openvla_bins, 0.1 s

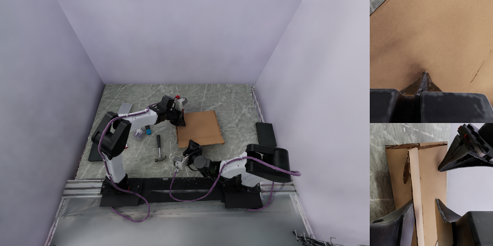R 29 116 828, -56 -51 65, 0 -79 -62, 26. L -4 5 903, 69 11 72, 67 28 -69, 0. Camera 855, 2 -52 -86

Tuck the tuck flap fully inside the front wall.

123 128 127 128 127 128 74 128 128 128 128 128 128 0
